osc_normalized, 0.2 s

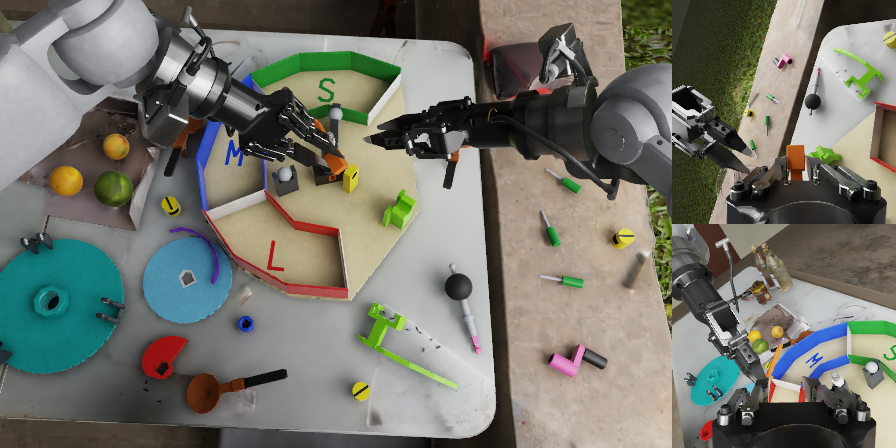R 484 -66 288, 21 82 -53, 76 -48 -44, 36. L 461 -9 260, -8 -74 -67, -31 66 -69, 20. Camera 122 -27 896, 37 1 -93, 4 -100 0

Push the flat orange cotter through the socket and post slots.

[-0.002, 0.002, 0.000, 0.005, 0.002, 0.000, 0.21, 0.000, 0.000, 0.000, 0.000, 0.000, 0.000, 1.00]
